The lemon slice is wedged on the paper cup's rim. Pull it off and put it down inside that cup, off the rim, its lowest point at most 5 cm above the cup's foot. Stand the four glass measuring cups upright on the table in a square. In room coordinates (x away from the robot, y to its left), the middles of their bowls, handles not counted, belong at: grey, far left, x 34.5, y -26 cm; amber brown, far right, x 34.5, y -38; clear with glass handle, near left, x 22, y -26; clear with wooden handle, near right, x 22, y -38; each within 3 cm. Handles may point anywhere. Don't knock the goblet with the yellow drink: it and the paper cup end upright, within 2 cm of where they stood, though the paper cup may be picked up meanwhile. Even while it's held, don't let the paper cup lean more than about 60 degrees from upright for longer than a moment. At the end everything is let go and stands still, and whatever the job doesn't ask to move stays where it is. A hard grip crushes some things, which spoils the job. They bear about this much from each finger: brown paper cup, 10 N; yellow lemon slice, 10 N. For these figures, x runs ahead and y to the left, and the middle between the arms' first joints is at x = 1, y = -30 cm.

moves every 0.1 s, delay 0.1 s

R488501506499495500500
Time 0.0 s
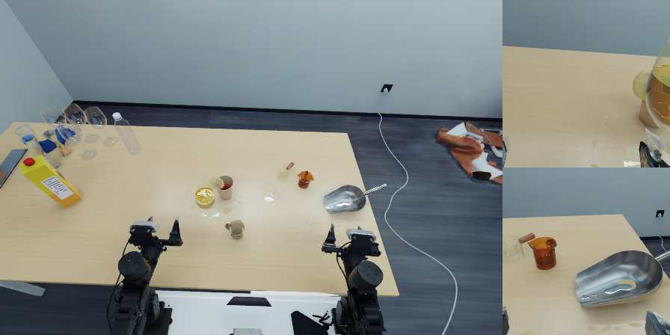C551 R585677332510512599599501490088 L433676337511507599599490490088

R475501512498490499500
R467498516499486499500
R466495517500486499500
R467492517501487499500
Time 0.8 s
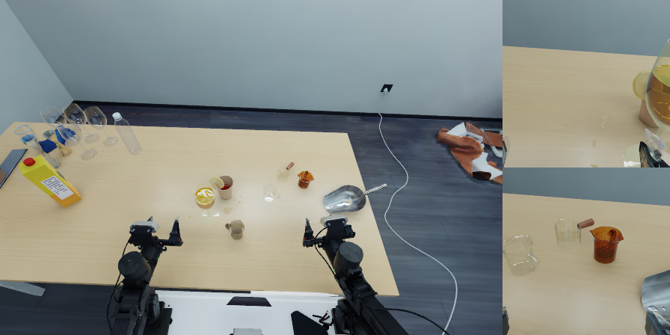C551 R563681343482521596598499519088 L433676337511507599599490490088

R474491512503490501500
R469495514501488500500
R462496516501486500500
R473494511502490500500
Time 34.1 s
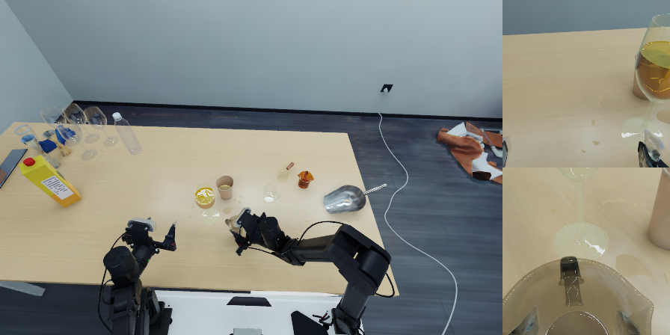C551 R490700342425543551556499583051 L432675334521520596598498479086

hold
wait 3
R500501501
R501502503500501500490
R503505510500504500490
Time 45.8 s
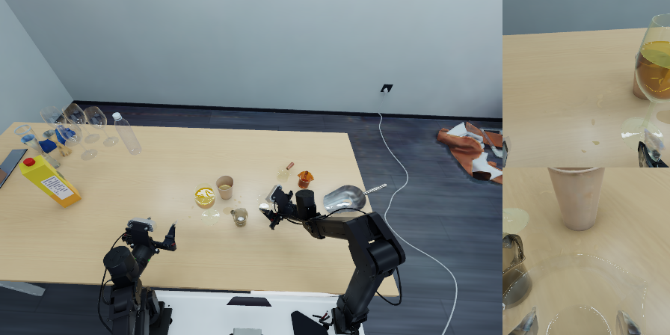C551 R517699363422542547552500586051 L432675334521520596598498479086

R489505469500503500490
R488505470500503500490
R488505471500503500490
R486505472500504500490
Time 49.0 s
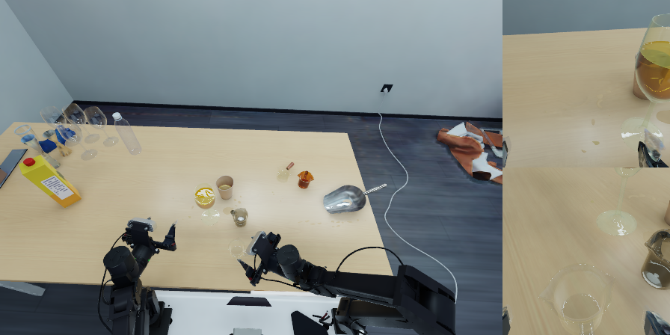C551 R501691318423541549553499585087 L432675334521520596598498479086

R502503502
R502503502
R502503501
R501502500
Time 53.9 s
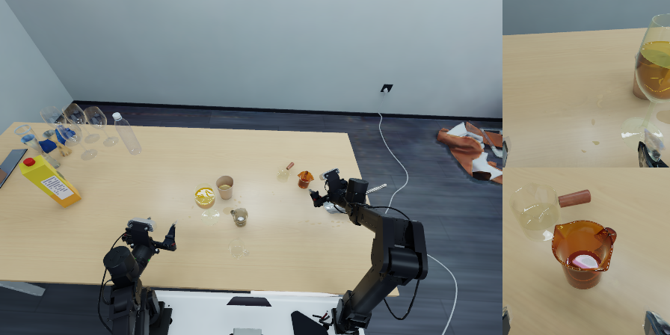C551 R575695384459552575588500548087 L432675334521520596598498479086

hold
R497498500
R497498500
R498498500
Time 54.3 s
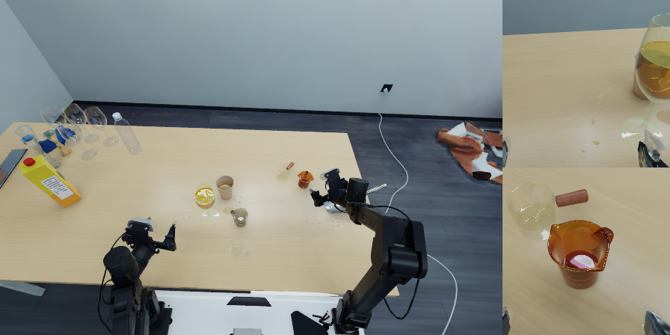C551 R575695384459552575588500548087 L432675334521520596598498479086

hold
hold
hold
hold
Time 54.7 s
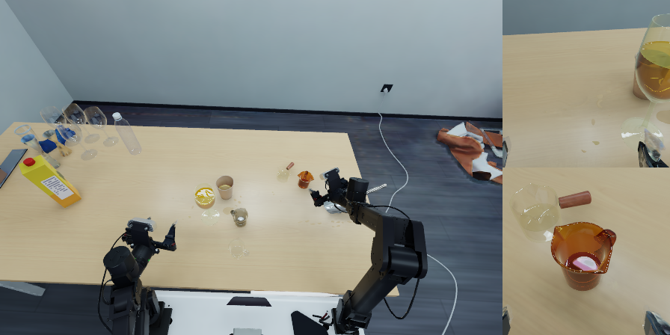C551 R575695384458551575587500549087 L432675334521520596598498479086

R495507510500499500500
R490514521500497500500
R486519527501497500500
R484519529501497500500
R487516526
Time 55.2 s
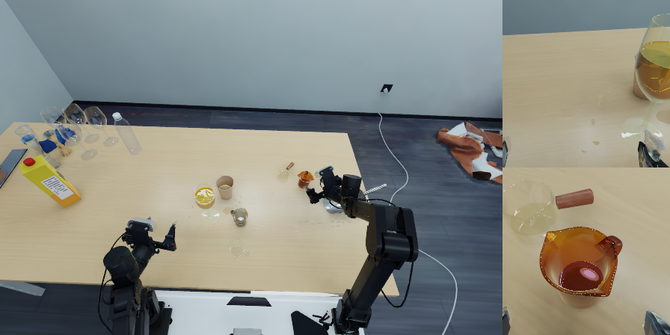C551 R571701392455552572585501553087 L432675334521520596598498479086

R490514523
R491514521
R493511516
R495508512
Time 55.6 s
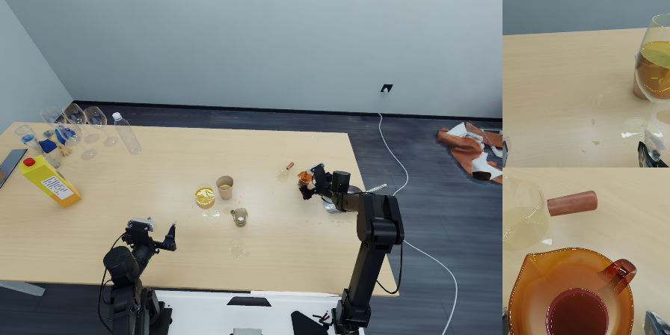C551 R566708400453552572584501554087 L432675334521520596598498479086

R499502508501502500460
R500500504501502500460
R501499502501502500467
R501499502501501499486
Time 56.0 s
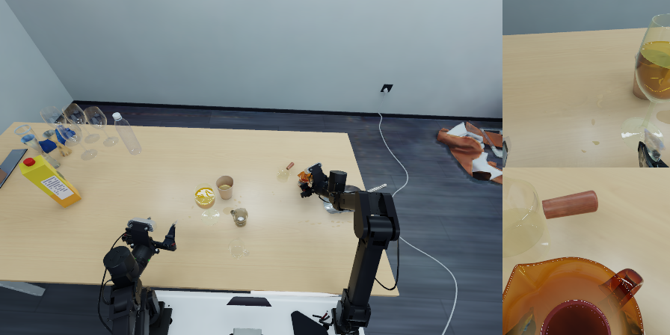C551 R565709402453551572584501554052 L432675334521520596598498479086

R501499502501501499491
R501500502500501500491
R502500501500501500491
R501495501
R501490501
R501482501
R500474501
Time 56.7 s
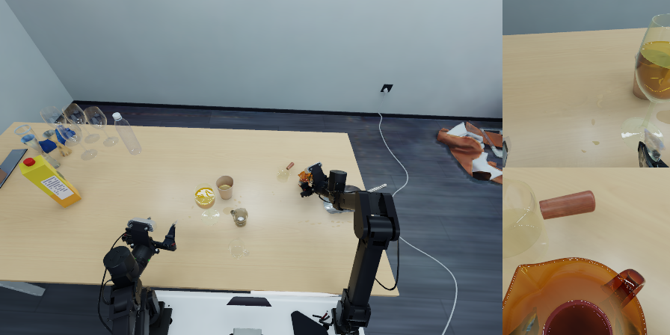C551 R566709402454553572585501553050 L432675334521520596598498479086

R499471502
R499474501
R499484500
R499491500
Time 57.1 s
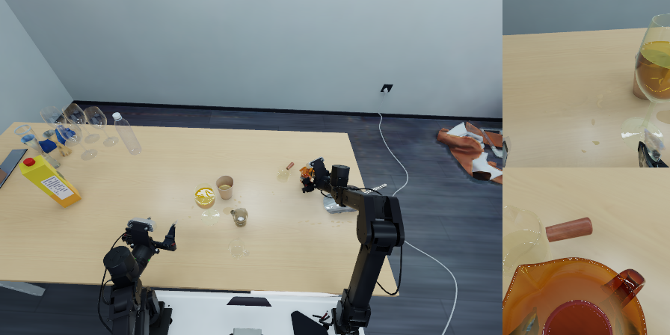C551 R566701402455552572585501553050 L432675334521520596598498479086

R499494500
R499493500
R499494501
R499496501
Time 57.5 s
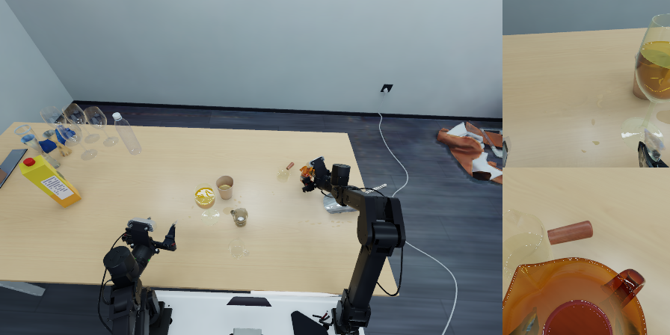C551 R566700402455552572585501553050 L432675334521520596598498479086

hold
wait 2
R490500488
R480501477
R474502472
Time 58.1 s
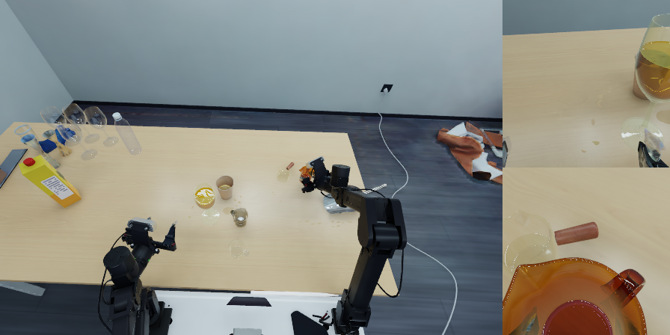C551 R563699399454552572584501554050 L432675334521520596598498479086

R476502474
R478501475501502499490
R488500485502503499490
R488502484
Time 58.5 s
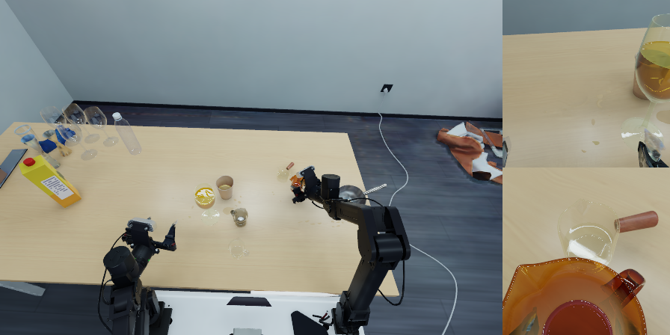C551 R553700388452552571584501555050 L432675334521520596598498479086

R485504479
R479505474
R485502484
R488502485
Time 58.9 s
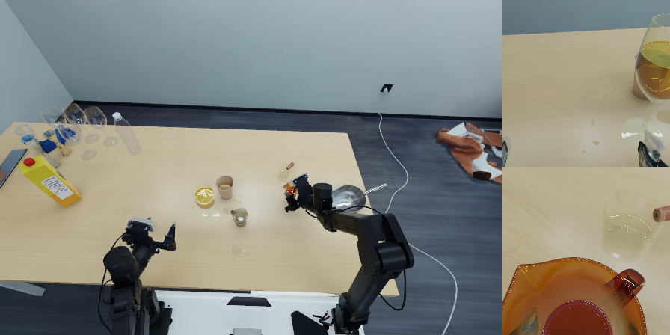C551 R545701380453552571584501555050 L432675334521520596598498479086

R485504480501502499490
R479506474
R487504483
R488503484
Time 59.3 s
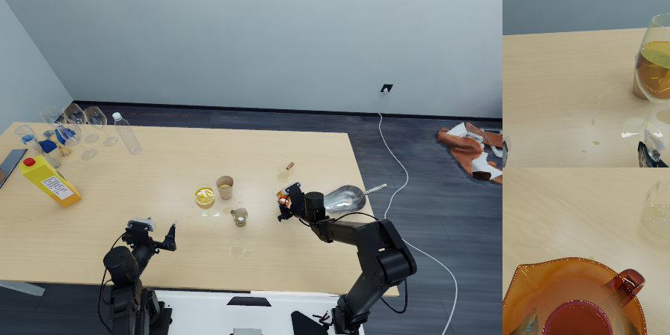C551 R539702372453552571583500555050 L432675334521520596598498479086

R485503480
R479505473
R488503484
R489505485
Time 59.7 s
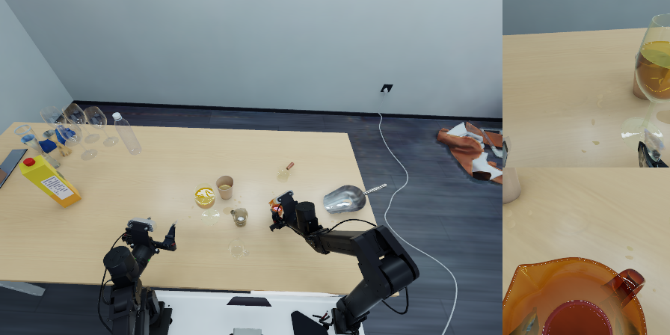C551 R530703362452552571583500556050 L432675334521520596598498479086

R486507480501503500490
R488507483
R495508492
R499510497502503499490
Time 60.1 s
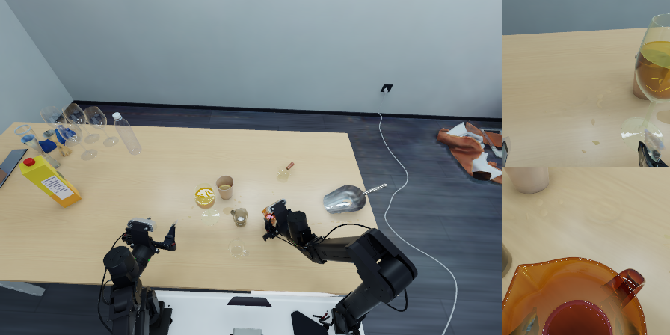C551 R524705355452552571583500556050 L432675334521520596598498479086

R501514498501503499490
R501514499
R503508501
R503505501
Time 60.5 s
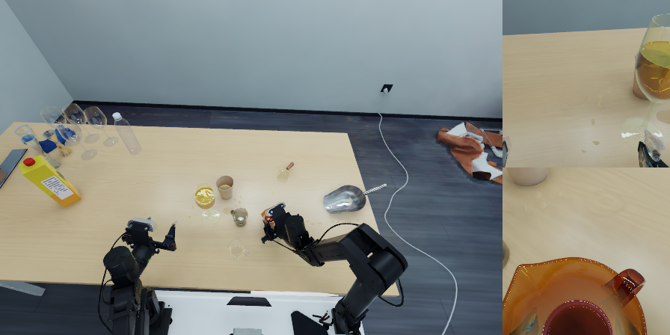C551 R524709354453551572583500555050 L432675334521520596598498479086

R504503502501502499538
R504504501500502499538
R505504500500502498526
R505505499499502498507
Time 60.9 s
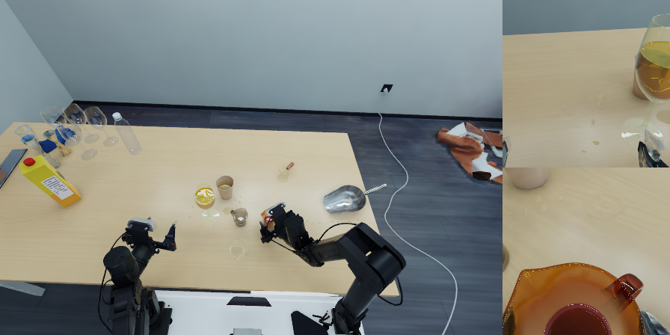C551 R523708355452550572584500555083 L432675334521520596598498479086

R508499493
R510492487
R512478483
R513470480
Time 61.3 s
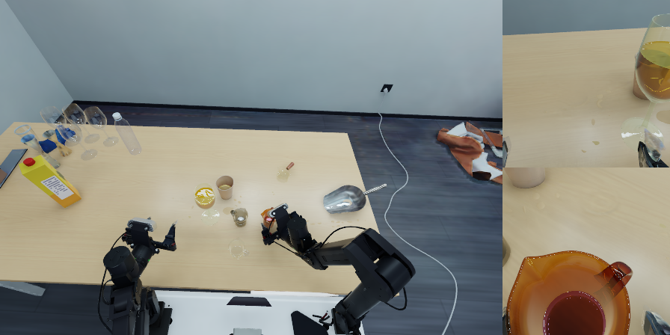C551 R526705352454550573584499554086 L432675334521520596598498479086

R511467483
R509470486497500498500
R506484492497500498500
R503498496498500498500
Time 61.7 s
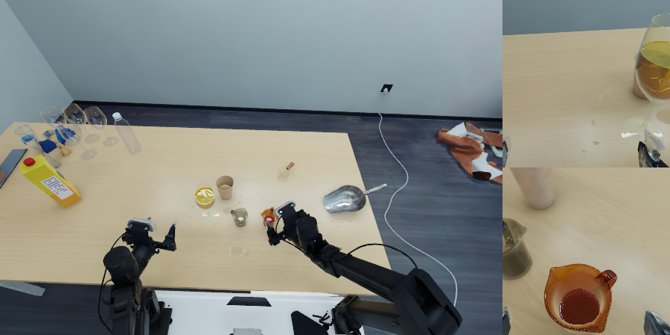C551 R529691347453549574584499554086 L432675334521520596598498479086

R502505498498500498500
R501502499
R501503499
R501502500
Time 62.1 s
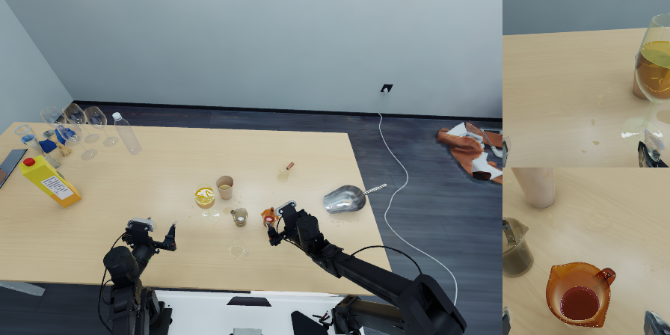C551 R529691346454550573584499554086 L432675334521520596598498479086

hold
hold
hold
hold
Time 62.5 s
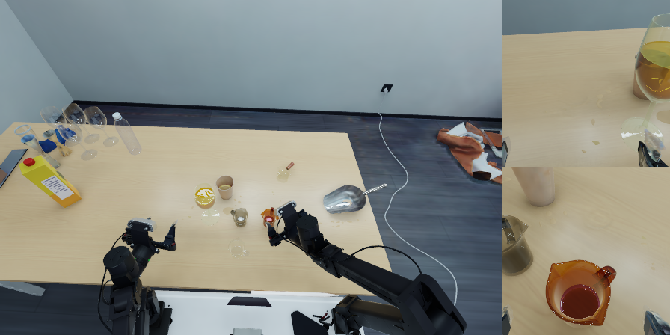C551 R530691346454551573584499554086 L432675334521520596598498479086

hold
R505499514499504499500
R510499529498508499500
R513498536497510499500
R513499536497510499500
R513500536497510500500
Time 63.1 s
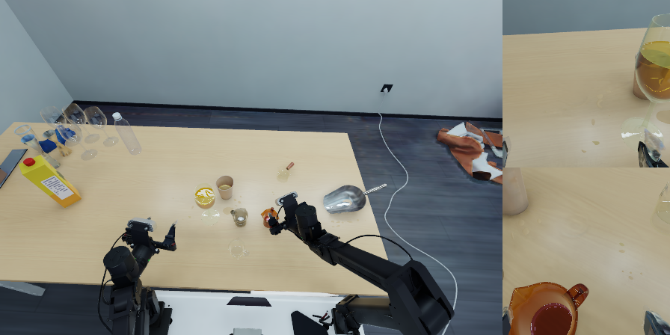C551 R533691356462554575589499546086 L432675334521520596598498479086

R508501522498506500500
R508501522498506500500
R510501529498508500500
R513501536498510500500
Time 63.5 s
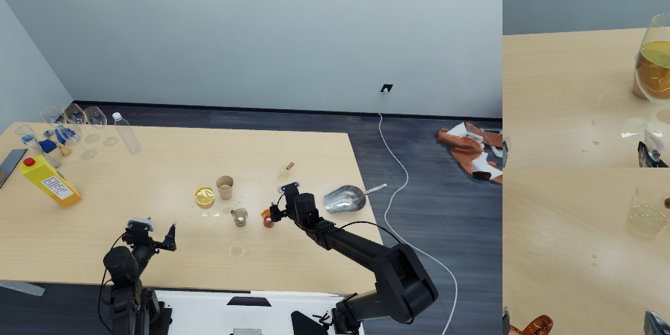C551 R537692367470556577593499537086 L432675334521520596598498479086

R509501523498507500500
R509501523498506500500
R511502527498507499500
R511502529498508500500
